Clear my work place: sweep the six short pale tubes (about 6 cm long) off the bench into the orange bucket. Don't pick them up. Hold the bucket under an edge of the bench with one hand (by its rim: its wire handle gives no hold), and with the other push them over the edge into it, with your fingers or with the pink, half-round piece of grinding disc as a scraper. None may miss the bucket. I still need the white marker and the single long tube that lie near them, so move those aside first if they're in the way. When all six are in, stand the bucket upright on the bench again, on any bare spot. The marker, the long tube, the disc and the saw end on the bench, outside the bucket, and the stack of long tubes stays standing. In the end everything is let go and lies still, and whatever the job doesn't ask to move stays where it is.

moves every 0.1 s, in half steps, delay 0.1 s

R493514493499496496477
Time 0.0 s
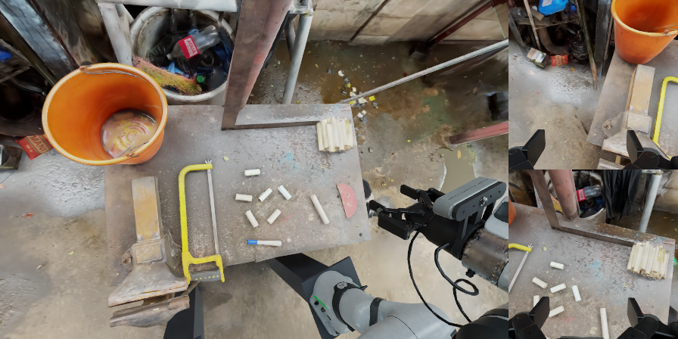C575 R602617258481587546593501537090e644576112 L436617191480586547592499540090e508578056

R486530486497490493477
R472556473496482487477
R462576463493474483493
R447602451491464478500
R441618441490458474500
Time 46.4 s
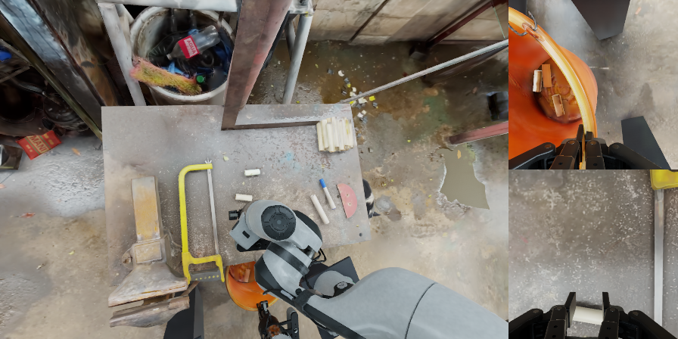C575 R537704250500600500400500493035e602556194 L561743151498599513509513401006e536602058

R452516640498484500500
R459518621498484500500
R475536579498486498500e480548574
R486550546498490498500e484544562
R495550519496492499500
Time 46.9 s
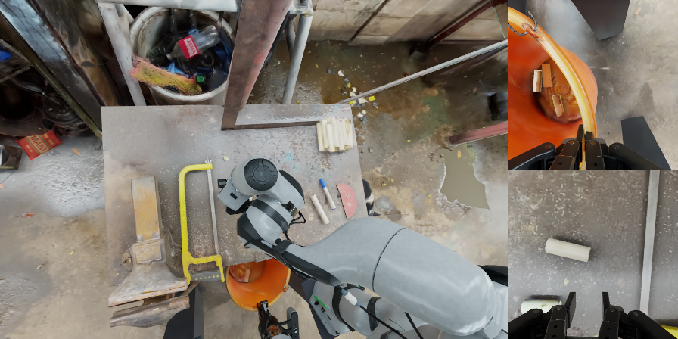C575 R530708270500600502401501486035e596564208 L561743151498599513509513401006e536602058

R495542507
R493530503
R493522503
R495516503
R495512505
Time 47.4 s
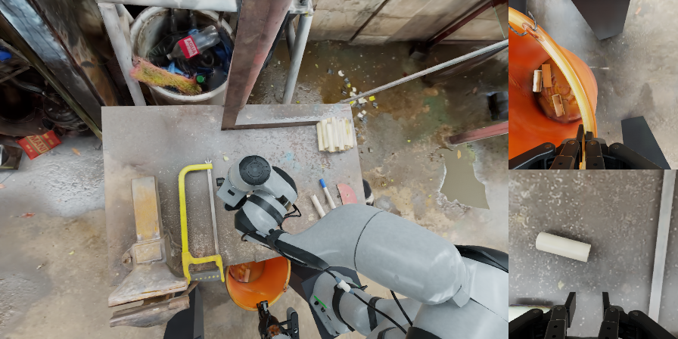C575 R530715271501600500401501485035e594568213 L561743151498599513509513401006e536602058

R497508506
R497504506
R497500506
R497498506
R499498506
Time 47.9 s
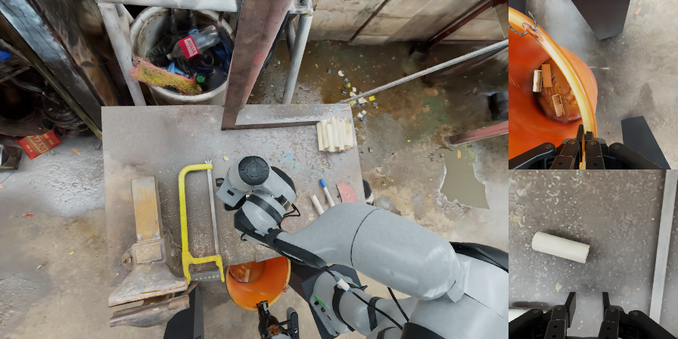C575 R530716271501600500401501484035e593569214 L561743151498599513509513401006e536602058

hold
hold
hold
hold
hold
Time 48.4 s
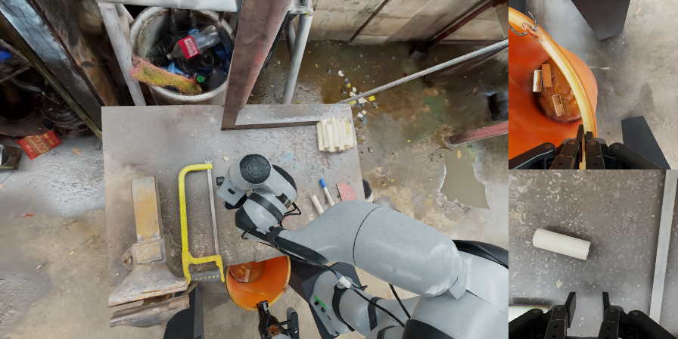C575 R530716272500600500401500484035e594569214 L561743151498599513509513401006e536602058

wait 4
R508496491
R515492482
R528490464
R541486446500498500500
R553484424
R562478407
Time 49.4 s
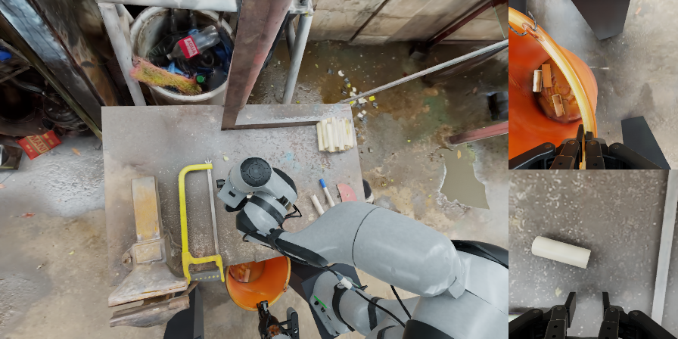C575 R531718267499600499401499483035e595568213 L561743151498599513509513401006e536602058

R566474397
R568472394
R568470394
R566472394
R564472395
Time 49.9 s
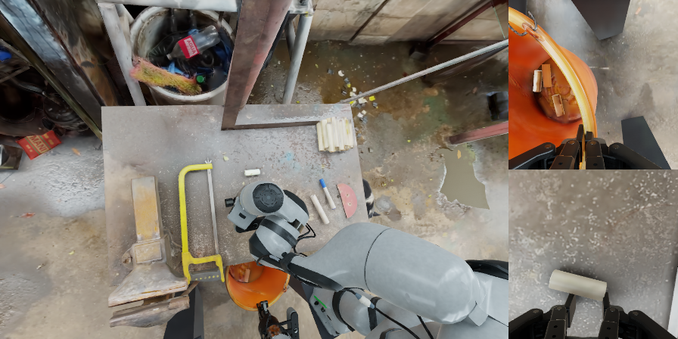C575 R539718251499600498402499482035e598563206 L561743151498599513509513401006e536602058

R562472395
R560474395503502496500
R560474395
R558474396502504498500
R556474396502504498500
